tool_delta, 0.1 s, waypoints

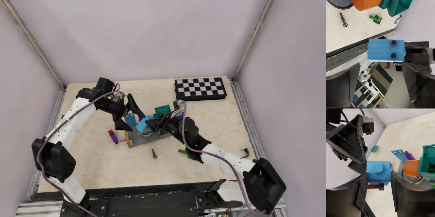R -52 724 430, -73 6 68, 54 66 52, 46. L -121 727 427, 74 67 4, 62 -70 36, 90. Camera 983, 0 83 56, 100 0 0

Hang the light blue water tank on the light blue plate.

R500500500500500500454 L498506494497500502501
